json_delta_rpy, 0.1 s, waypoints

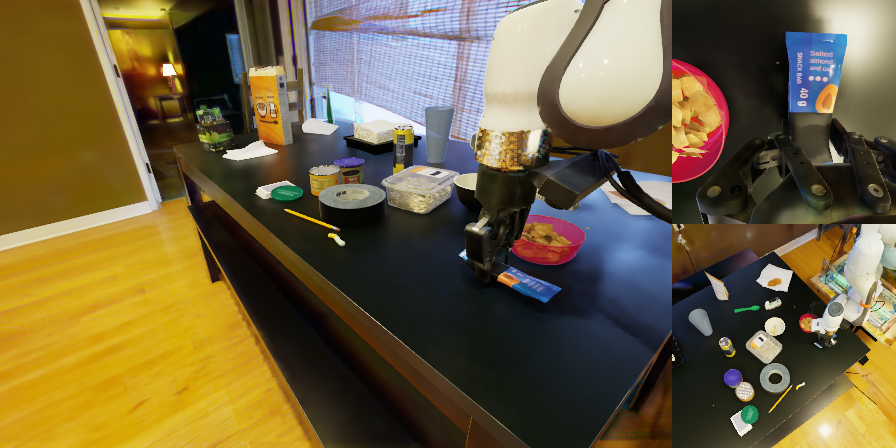R 361 70 24, -2 0 -100, 1 100 0, 44. Camera 170 510 324, 72 -54 -45, -62 -78 -6

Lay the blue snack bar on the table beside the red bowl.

{"arm": {"position": {"x": 2.8, "y": 1.6, "z": -8.1}, "rotation": {"roll": 0.5, "pitch": -1.2, "yaw": 0.4}, "grip": 0.05}}
